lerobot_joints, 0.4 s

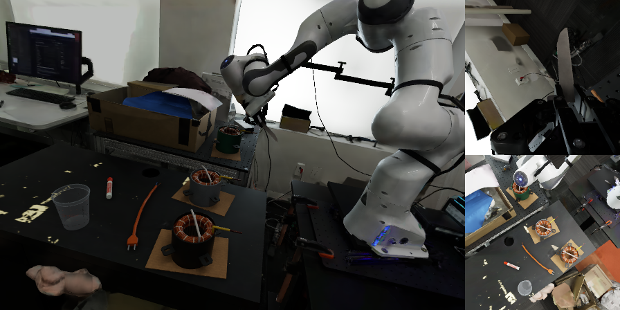R joints -75 34 45 -108 -65 99 52, 363 -456 258, -55 -42 -72, 58 43 -69, 19. Camera 406 577 572, 6 -90 -44, -98 -14 16
{"j1.pos": -74.7, "j2.pos": 33.9, "j3.pos": 44.5, "j4.pos": -108.3, "j5.pos": -64.7, "j6.pos": 99.0, "j7.pos": 51.8, "grip.pos": 22}

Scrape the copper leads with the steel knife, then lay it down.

{"j1.pos": -77.3, "j2.pos": 35.2, "j3.pos": 47.5, "j4.pos": -109.1, "j5.pos": -67.5, "j6.pos": 97.1, "j7.pos": 1.7, "grip.pos": 0}
